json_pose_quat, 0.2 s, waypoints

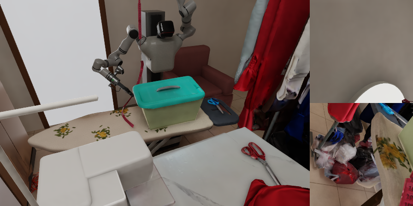R 277 -332 26, 61 59 -53, 74 -20 64, 1. L 277 -208 945, 33 -59 73, 29 -68 -68, 1. Camera 1328 -604 644, -78 32 -53, 38 92 0
{"right": {"position": [0.277, -0.332, 0.026], "rotation": [0.020, 0.604, 0.632, 0.484], "gripper": 0.001}, "left": {"position": [0.277, -0.208, 0.945], "rotation": [0.200, -0.108, 0.348, -0.910], "gripper": 0.001}}

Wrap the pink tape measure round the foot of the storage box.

{"right": {"position": [0.281, -0.345, 0.061], "rotation": [0.064, 0.600, 0.613, 0.510], "gripper": 0.000}, "left": {"position": [0.284, -0.184, 0.929], "rotation": [0.194, -0.110, 0.351, -0.910], "gripper": 0.000}}
